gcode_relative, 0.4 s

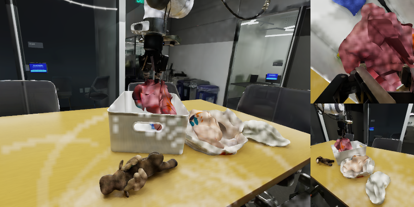R 619 289 258, -4 2 -100, -92 -38 3, 55. Camera 20 549 334, 87 -41 -26, -41 -91 6

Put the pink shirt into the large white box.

G91 G1 X-0.1 Y-0.2 Z-45.8 A-0.2 B0.1 C-0.1 S15.6
